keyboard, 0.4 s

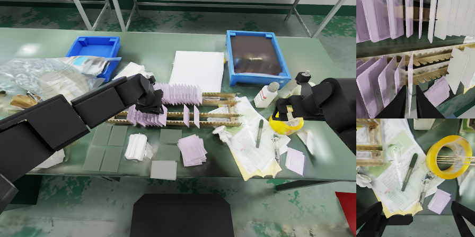R 368 447 261, 0 99 17, 100 0 0, 99. L -71 536 338, 39 92 0, 92 -39 -3, 13. Base. Camera 618, 0 87 50, 100 0 0

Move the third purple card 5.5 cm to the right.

L> d2 f3 s1 x13
